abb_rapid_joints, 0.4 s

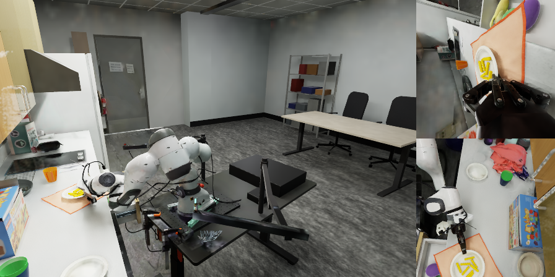R joints 55 63 -67 -145 24 184 -24, 461 -334 31, 14 -83 -55, -9 54 -84, 8. Camera 701 971 716, -63 -72 -30, -75 66 0
MoveAbsJ [55.1,63.3,-66.9,-144.8,24.1,183.7,-24.5], vmax, fine, tool0;
g_MoveTo 8.0;

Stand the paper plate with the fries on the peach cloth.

MoveAbsJ [55.6,63.8,-66.8,-145.2,24.3,183.7,-24.1], vmax, fine, tool0;
g_MoveTo 0.0;
